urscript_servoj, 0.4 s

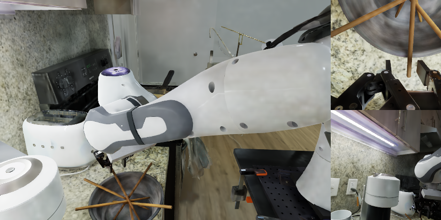R joints 61 70 -71 -107 71 127 12, 649 -41 43, 14 -17 -98, 78 62 0, 44. Camera 462 489 491, 4 -91 -41, -100 -5 0
servoj([1.0599, 1.2283, -1.2307, -1.8758, 1.2393, 2.2103, 0.2110])
rq_move(129)

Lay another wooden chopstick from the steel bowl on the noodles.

servoj([1.0049, 1.2741, -1.1995, -1.7977, 1.2561, 2.2285, 0.2361])
rq_move(128)
